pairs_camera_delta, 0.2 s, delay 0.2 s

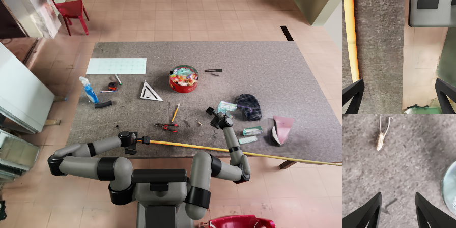R 295 60 1358, -26 23 94, 63 -69 34, 41. L -231 201 1192, -2 55 83, 2 83 -55, 89. Camera 1256, 1 -53 -84

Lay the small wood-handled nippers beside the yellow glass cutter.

R: position x=-72 y=-14 z=+26 rotation rx=+4.0 ry=-3.5 rz=+15.7 grip=+1 | L: position x=-2 y=+3 z=-1 rotation rx=+0.0 ry=-0.1 rz=+0.0
